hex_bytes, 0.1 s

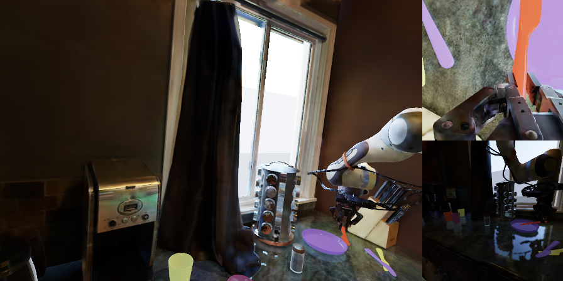R 661 448 921, -1 100 1, -89 -1 45, 19. Camera 523, 1 9 100, 100 -8 0

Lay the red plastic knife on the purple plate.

8208A1809800800800FFF
